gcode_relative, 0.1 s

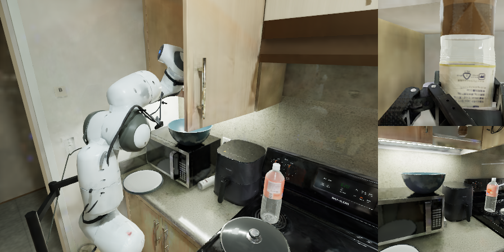R 708 51 761, 89 -37 -27, 38 92 -1, 57. Camera -232 -530 858, 71 61 -33, 65 -76 0

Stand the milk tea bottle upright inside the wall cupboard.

G91 G1 X6.3 Y-2.2 Z0.1 A-0.2 B-0.1 C-0.1 S17.0
